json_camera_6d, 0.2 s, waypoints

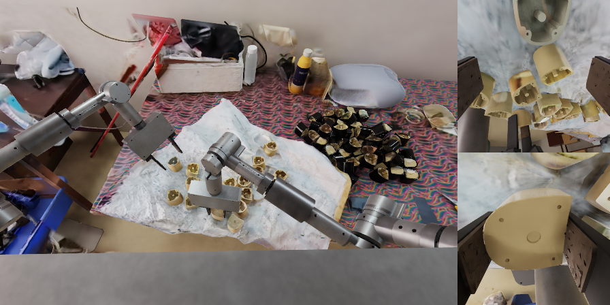R -39 202 743, 0 59 81, 98 14 -10, 45. L -215 21 804, 42 65 63, 61 -72 33, 78. Base. Camera 758, 0 -59 -81
{"right": {"position": [-0.039, 0.202, 0.743], "rotation": [0.173, -0.795, 0.581, 0.985, 0.138, -0.105], "gripper": 0.045}, "left": {"position": [-0.215, 0.021, 0.804], "rotation": [-0.669, -0.249, 0.700, 0.614, -0.716, 0.333], "gripper": 0.078}, "base": [0.000, 0.000, 0.000]}

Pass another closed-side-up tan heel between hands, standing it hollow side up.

{"right": {"position": [-0.039, 0.190, 0.726], "rotation": [0.178, -0.793, 0.582, 0.984, 0.143, -0.106], "gripper": 0.000}, "left": {"position": [-0.212, 0.025, 0.796], "rotation": [-0.646, -0.199, 0.737, 0.586, -0.749, 0.311], "gripper": 0.078}, "base": [0.000, 0.000, 0.000]}
